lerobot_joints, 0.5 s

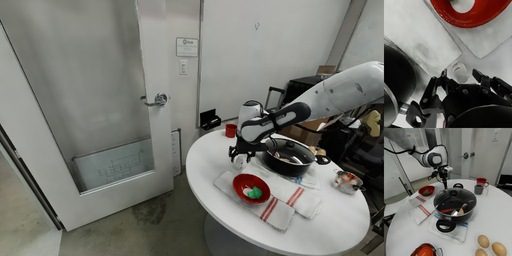R joints 20 82 -19 -56 24 134 36, 722 107 40, -2 -2 -100, 59 81 -3, 76. Camera 344 731 605, 71 -53 -47, -59 -81 3
{"j1.pos": 20.4, "j2.pos": 82.1, "j3.pos": -18.6, "j4.pos": -56.3, "j5.pos": 24.1, "j6.pos": 133.7, "j7.pos": 36.2, "grip.pos": 90}

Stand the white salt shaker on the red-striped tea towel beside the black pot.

{"j1.pos": 19.3, "j2.pos": 82.0, "j3.pos": -17.1, "j4.pos": -56.5, "j5.pos": 23.8, "j6.pos": 135.2, "j7.pos": 35.7, "grip.pos": 38}
